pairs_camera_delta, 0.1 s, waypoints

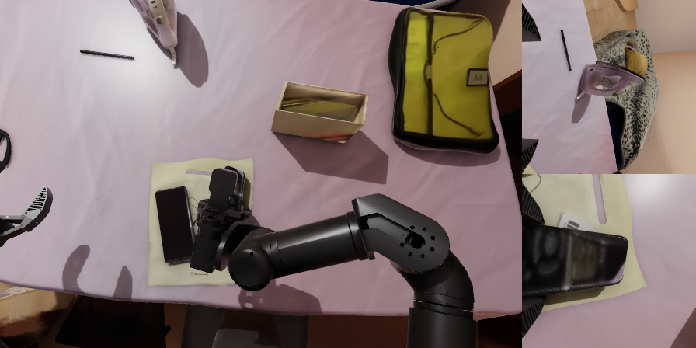R -83 81 842, 3 -18 98, 98 21 0, 72. L -430 -8 643, 44 -79 43, 88 47 -3, 94. Camera 861, 3 -16 -99

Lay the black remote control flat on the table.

R: position x=+1 y=-2 z=-18 rotation rx=-0.1 ry=+0.2 rz=-0.2 grip=-14 | L: position x=+11 y=+7 z=+6
